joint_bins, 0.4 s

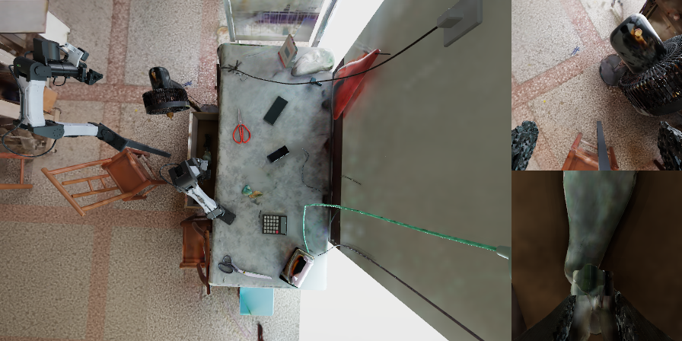R joints 65 135 44 1 0 33, 112 -169 69, 0 -1 -100, 52 -85 1, 30. L joints 13 76 98 -84 6 9, 272 445 559, 48 0 -88, 2 -100 2, 94. Camera 265 -482 1540, 4 3 -100, 55 -83 0

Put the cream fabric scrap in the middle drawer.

128 128 128 128 129 129 189 128 128 128 128 128 128 255
